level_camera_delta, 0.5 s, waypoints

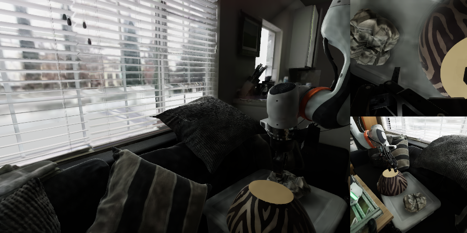R 411 355 613, 23 95 23, -62 32 -71, 88. Camera 732, -1 21 98, 100 3 0

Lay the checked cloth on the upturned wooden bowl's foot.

R644518649477501524499
